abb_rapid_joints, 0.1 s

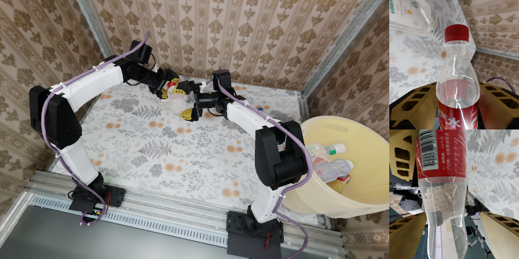R joints 26 106 77 0 -66 77, 335 47 236, -12 97 -21, -23 -23 -95, 93. L joints -19 103 92 -38 33 -65, 428 87 218, 36 -67 -65, 43 -50 75, 58. Camera -92 -100 751, 53 10 -84, 19 -98 0
T_ROB_R: MoveAbsJ [26.0,106.2,77.3,-0.1,-66.0,77.5], vmax, fine, tool0;
T_ROB_R: g_MoveTo 93.0;
T_ROB_L: MoveAbsJ [-19.4,103.5,91.7,-38.1,33.0,-64.5], vmax, fine, tool0;
T_ROB_L: g_MoveTo 58.1;

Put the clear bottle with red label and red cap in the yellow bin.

T_ROB_R: MoveAbsJ [28.3,107.7,78.9,4.6,-61.6,80.9], vmax, fine, tool0;
T_ROB_R: g_MoveTo 93.9;
T_ROB_L: g_MoveTo 17.4;
